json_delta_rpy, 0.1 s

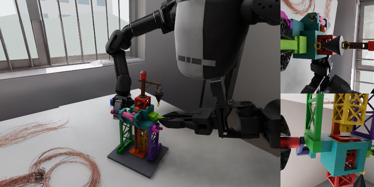R 433 -85 159, 59 77 23, -25 -9 96, 21. L 338 84 176, 35 -90 -26, -93 -37 0, 18. Camera 712 435 479, -57 -73 -38, -79 61 1

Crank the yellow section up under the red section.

{"right": {"position": {"x": -3.5, "y": -1.4, "z": 6.3}, "grip": 0.06}, "left": {"grip": 0.05}}
